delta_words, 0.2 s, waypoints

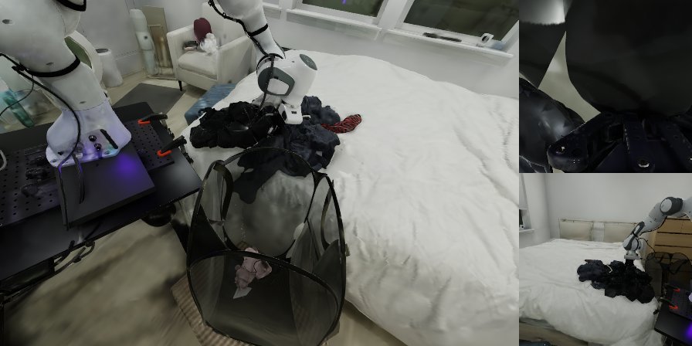R 84 528 683, -24 96 13, 46 0 89, 8. Camera 638, 7 74 67, 100 -9 0

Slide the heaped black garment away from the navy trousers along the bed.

R left 43 down 6 away 17 tipnear 1 tipright 1 close 1
